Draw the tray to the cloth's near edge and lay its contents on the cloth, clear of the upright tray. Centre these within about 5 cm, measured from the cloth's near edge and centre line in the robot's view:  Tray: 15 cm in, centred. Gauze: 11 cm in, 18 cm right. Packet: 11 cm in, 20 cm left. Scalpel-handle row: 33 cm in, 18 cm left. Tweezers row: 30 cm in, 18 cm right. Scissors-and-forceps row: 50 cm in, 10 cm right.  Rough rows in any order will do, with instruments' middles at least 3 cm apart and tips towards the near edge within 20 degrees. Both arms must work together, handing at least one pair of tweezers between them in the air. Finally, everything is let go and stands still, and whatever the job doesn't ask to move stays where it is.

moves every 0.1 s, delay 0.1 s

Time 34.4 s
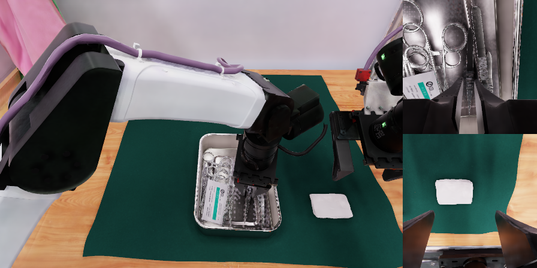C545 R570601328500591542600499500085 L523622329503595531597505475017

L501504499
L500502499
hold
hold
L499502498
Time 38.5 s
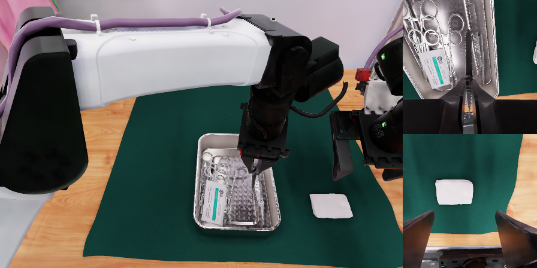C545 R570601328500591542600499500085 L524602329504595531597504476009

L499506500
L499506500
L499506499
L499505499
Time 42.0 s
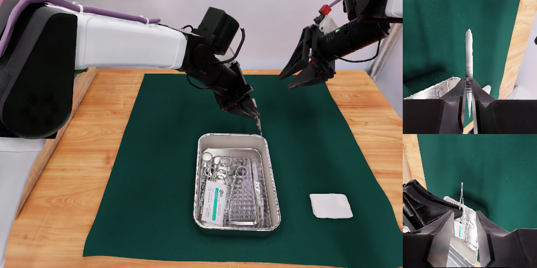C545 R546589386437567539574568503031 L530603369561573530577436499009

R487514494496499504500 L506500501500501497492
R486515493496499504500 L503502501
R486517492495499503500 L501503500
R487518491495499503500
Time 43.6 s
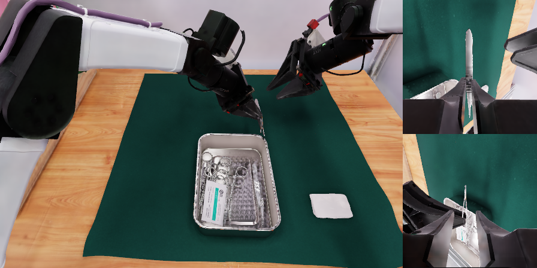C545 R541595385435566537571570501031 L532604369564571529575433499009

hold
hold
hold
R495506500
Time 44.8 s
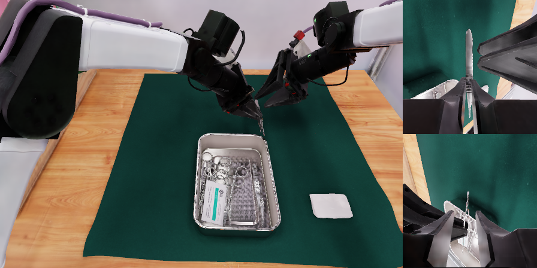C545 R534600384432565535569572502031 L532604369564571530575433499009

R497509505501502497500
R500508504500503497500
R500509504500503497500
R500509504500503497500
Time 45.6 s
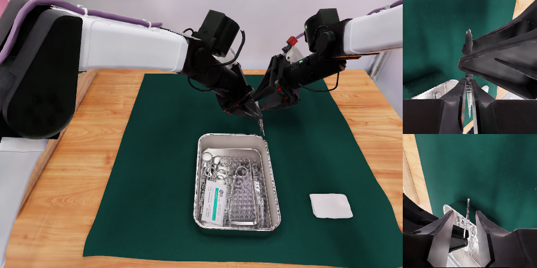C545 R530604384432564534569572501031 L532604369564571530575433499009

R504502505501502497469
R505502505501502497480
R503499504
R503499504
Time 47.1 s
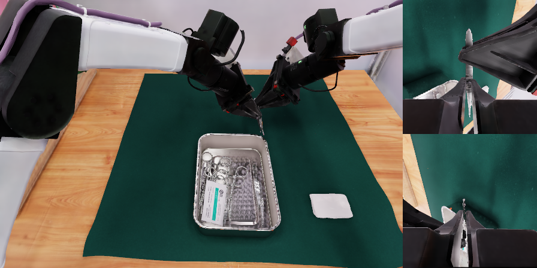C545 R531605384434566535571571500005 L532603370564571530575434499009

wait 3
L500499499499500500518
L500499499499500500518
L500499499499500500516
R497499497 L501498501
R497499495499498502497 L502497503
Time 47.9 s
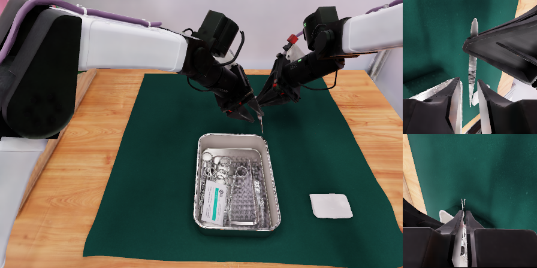C545 R532605386436567538572569501004 L531604369563572529575434500025

R497500494498498502497 L502497503
R497500494498499502497 L502497503
R497499495498499502497 L502497503
R498500495 L502497503
R498500495 L492487498
R499500496 L482477494
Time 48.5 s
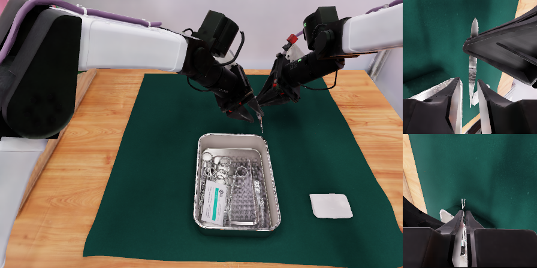C545 R531604386435566537572569501004 L531604369563572529575434500025

R499501496 L470473488501500501500
R500501496 L459474483501500504500
R500502497 L460486486500500506500
R505502497499500495497 L456503484500501511500
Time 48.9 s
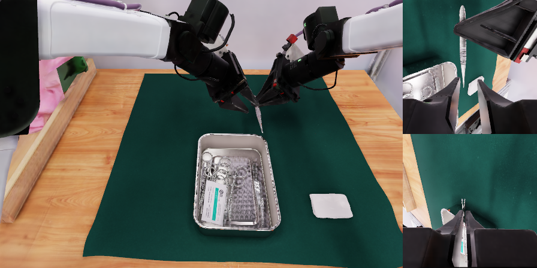C545 R531604386434566537571570501004 L527595367564570531574433499025

R509502497499501490497 L454517481499501515500
R513502498499501485497 L448525477498501519500
R513499501500501485497 L456522483499500517500
R514495504502501483497 L454517486501500517500
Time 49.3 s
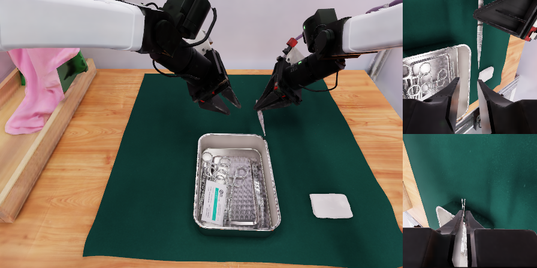C545 R532606384437570534574567499004 L516592362559574531578438499025

R514495505503501481497 L452517485501500518500
R516496504503501479497 L445520481501500520500
R514496504503501482497 L453519485500500517500
R516495504503501482497 L452519485500500518500
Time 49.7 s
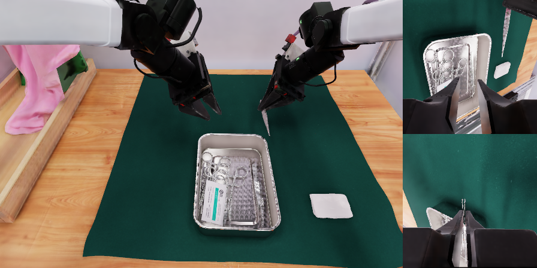C545 R535606384447578534582557498004 L505592357551580532585447498025

R518495504503501481497 L450519484500500518500
R519494505503501479497 L444522480500500521500
R516494505503500482497 L452519483499500518500
R517495505503500481497 L452517484500500518500
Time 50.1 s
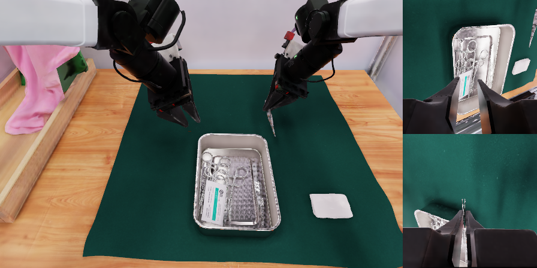C545 R538607383458584534589545498004 L494592353541585533590457497025

R519498504502501480497 L450518483500500519500
R521500504501501478497 L442522478499499521500
R518500504501501481497 L451519482498499519500
R520504504501501481497 L450518482499500519500
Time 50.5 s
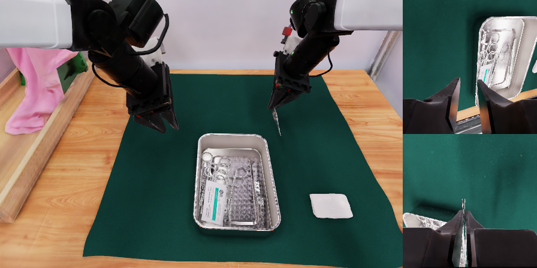C545 R542605384471589534595531499004 L482593348530589536595469497025

R522509502500501480497 L449519482498500520500
R525511503500501477497 L442522477498500522500
R521508504501501480497 L450519481498500519500
R521513505501501483497 L450517481498500519500
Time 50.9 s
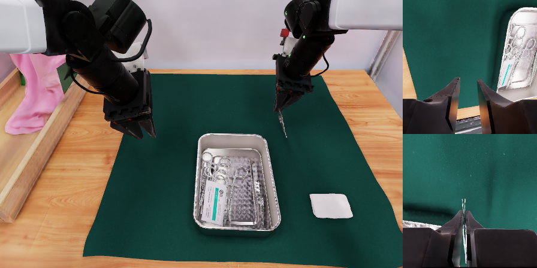C545 R545607383482592534598519499004 L472593345520591537598479497025

R523517505502501485497 L449517481498500520500
R525522505502501486497 L446519479497500521500
R524525504501501487497 L450518480497500520500
R521527504501501489497 L462516485496500516500
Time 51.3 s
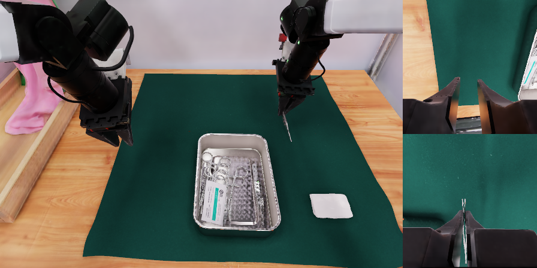C545 R549611383492594533600508500004 L460594340508591540600492497025

R518525506502501492497 L473515489496500513500
R518524506503501493497 L480515492496500510500
R517521507503501494497 L483516492495500509500
R517518508503502494497 L484515492495500508500
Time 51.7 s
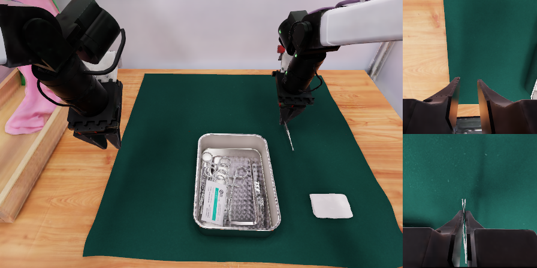C545 R551617382495595532600505501004 L456594339504591540600497497025

R516516508503502494497 L485515492495500508500
R515512507502502494497 L486514493496500507500
R514513506502502494497 L491510495497500505500
R513513505502502494497 L495506498498500503500
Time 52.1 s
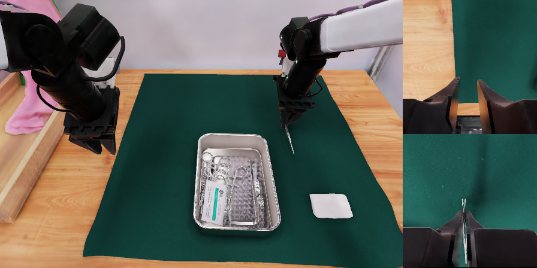C545 R552620382495594533600505501004 L453596337500592539600501497025

R513515505502502494497 L499503500
R513513504501502494497 L500502501
R513511505501502494497 L501501501
R513508504501502494497
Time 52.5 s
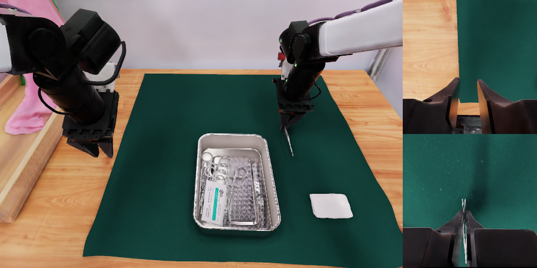C545 R552622383495594533600505501004 L452597337497593537600505497025

R513506504502502495497 L502499501
R512505505502502495497 L502499501
R513506504502502494497 L502499501
R511504504501502495497 L502499501
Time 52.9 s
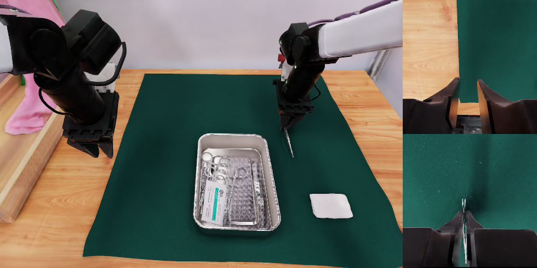C545 R552623383496594534600504501004 L451597337497593537600505497025

R508504502501501496497 L502499501
R504503500 L502499501
L502499501
L502499501
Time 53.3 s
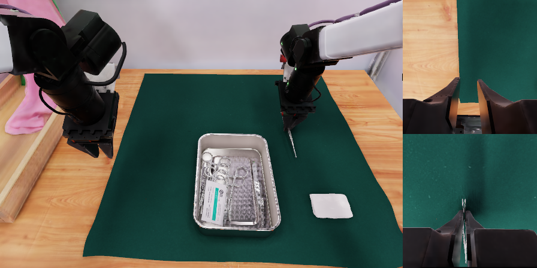C545 R555624384500594535600500500004 L451597337497593537600505497025

L501499501
L501499501
R499500499499500500514 L501499501
R499500499499500500510 L501499501
R499500499499500500509 L501499501
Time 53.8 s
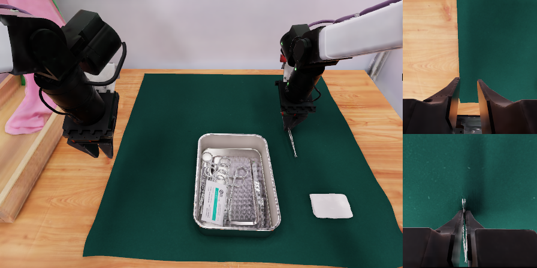C545 R555624384501594535600500499010 L451597337497593537600505497025

L501499501
L501499501
L501499501
L501499501
L501499501
R499496499 L501499501
R499492499
R498477497
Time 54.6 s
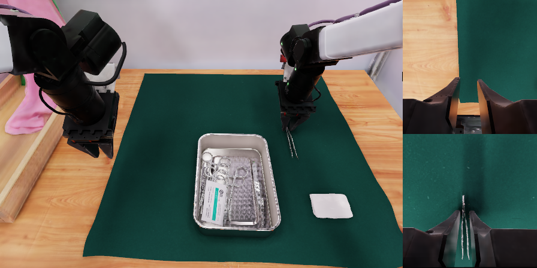C545 R556624384501594535600499499014 L452597337497593536600505497025

R497461497
R489448485503501500500
R483439472505501500500
R478440462507502500500
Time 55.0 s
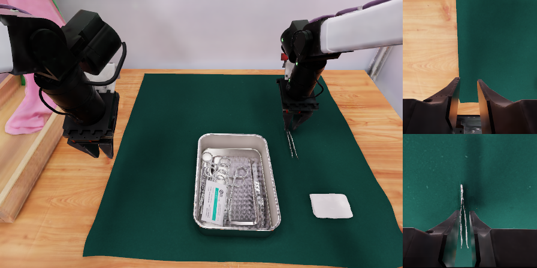C545 R556620380502595531600498500014 L452597336497593536600504497025

R476448457507502500500
R479462457505504500500
R489479470503505500500
R490487469502506499500
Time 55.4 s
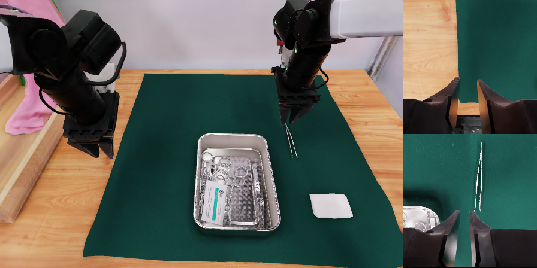C545 R548606369502593536600498502014 L452597337497593537600504497025

R488490467504506499500
R484489459505505499500
R485486470506504500500
R485485474507505501500
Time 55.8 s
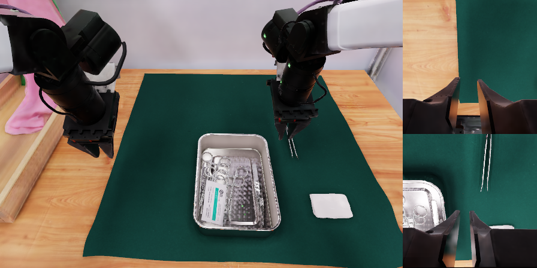C545 R543606357505594534600495501014 L452597337497593537600504497025

R486489473507506501500
R485494463506506500500
R486492471506505501500
R485490473507506501500
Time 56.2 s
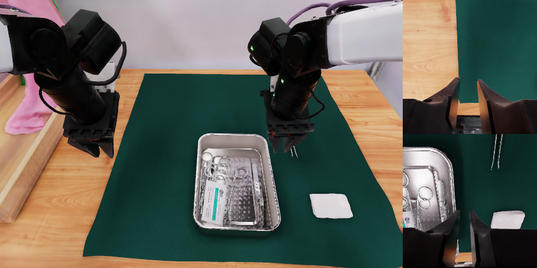C545 R540606349507593535600493499014 L452597337497593537600504497025

R487491472507507501500
R486495463506507499500
R489494470505505500500
R489494471505506500500
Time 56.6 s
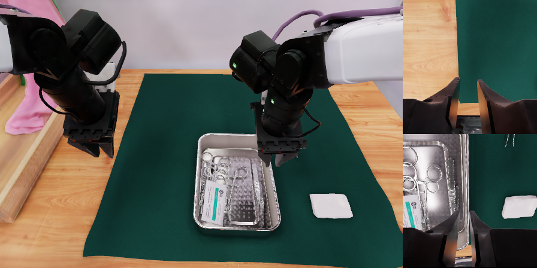C545 R534605339508592538600492499014 L452597337497593537600504497025

R491495470505508500500
R490496464505507499500
R490501462505506500500
R494505468505507500500
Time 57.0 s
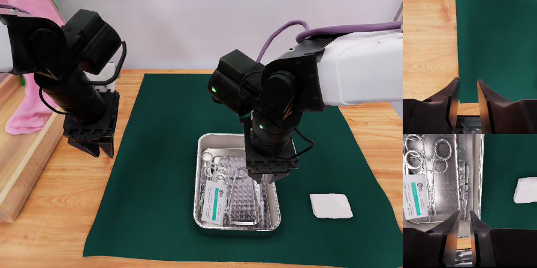C545 R528605330509591540600491498014 L452597337497593537600504497025

R502504480505508500500
R506509491505507500500
R509511499505506501500
R509514501504505501500
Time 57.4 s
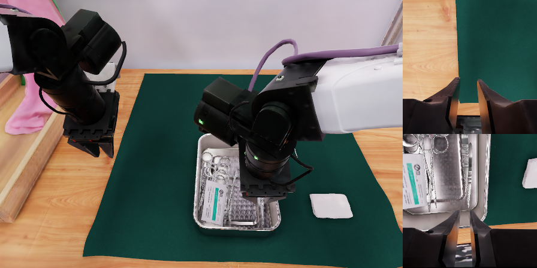C545 R526608321512591540599489496014 L452597337497593537600504497025

R504507504505504503500
R500504506506503504500
R500505507506502504500
R502506506505502503500
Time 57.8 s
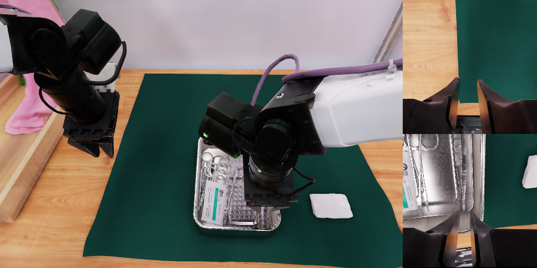C545 R528612319513591540599488495014 L452597337497593537600504497025

R502505506505502503500
R502505507505502503500
R503506506504502502500
R503505506504502502500
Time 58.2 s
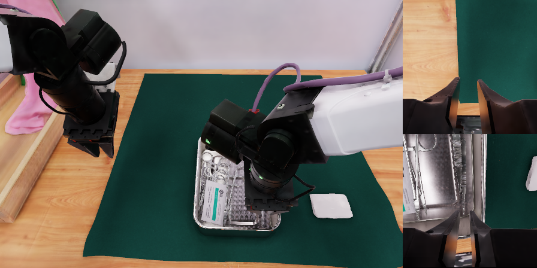C545 R529615319512590541599489494014 L452597337497593537600504497025

R502502506504502502500
R502501505504502502500
R502499505504502501500
R503499505503502501500
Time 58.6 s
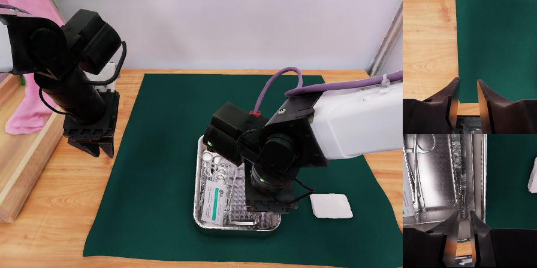C545 R529616320512590541599490494014 L452597337497593537600504497025

R503499505503502501500
R503499505503502501500
R502498504503501501500
R501497503
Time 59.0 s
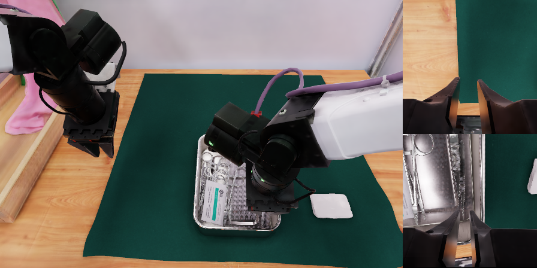C545 R529617320512590542599490493014 L452597337497593537600504497025

R500496502
R499497502
hold
hold
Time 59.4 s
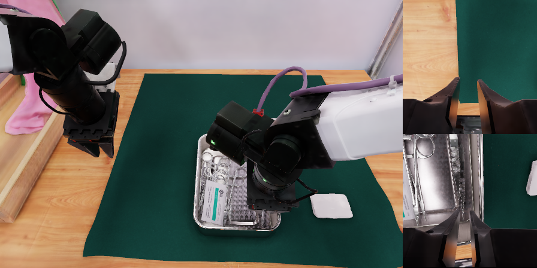C545 R529616321511589544599491492014 L452597337497593537600504497025

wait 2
R500505500
R499509501
R499510501
R499511501
R499513501
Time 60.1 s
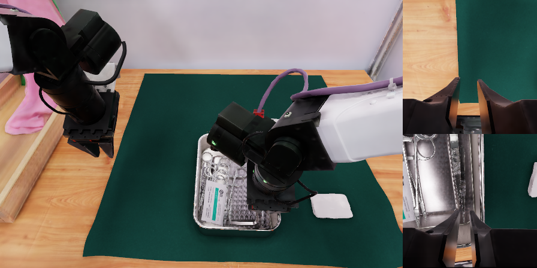C545 R529616321511589545599492492014 L452597337497593537600504497025

R499512500
R499512500
R499511500
R500512499
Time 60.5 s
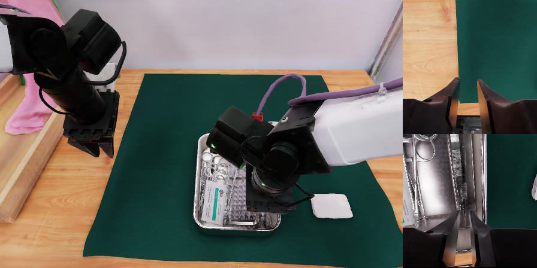C545 R529619322510589545599493492014 L452597337497593537600504497025

R500513499
R500511499
R500509499
R500506499
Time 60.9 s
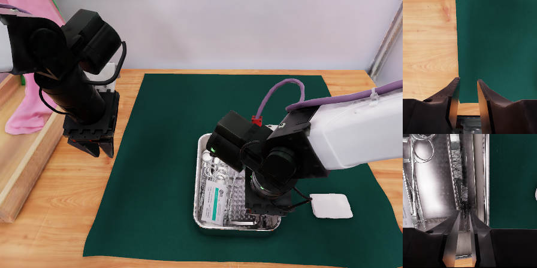C545 R529621322510589545599493492014 L452597337497593537600504497025

R500506499
R501505499
R501505499
R501505498
